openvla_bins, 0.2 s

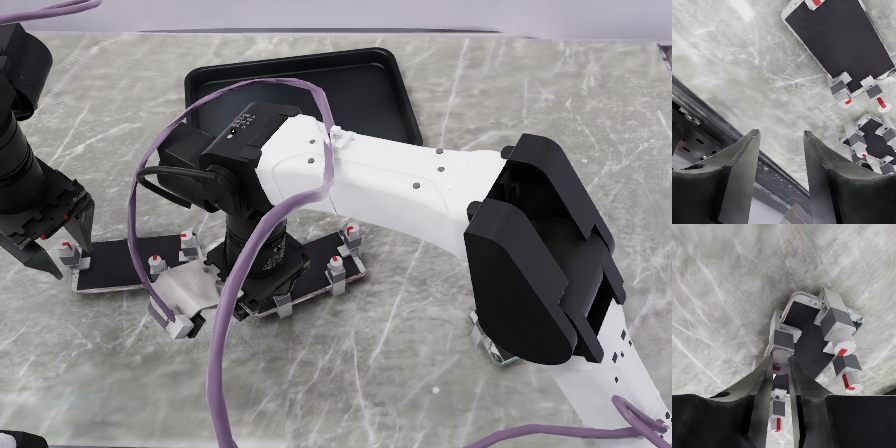R -69 73 727, -12 64 76, -73 -57 37, 14. L -284 29 654, -14 48 87, 57 -67 47, 36. Camera 711, 0 -57 -82

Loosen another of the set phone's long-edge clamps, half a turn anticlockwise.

126 125 125 129 127 130 30 128 128 128 128 128 128 107
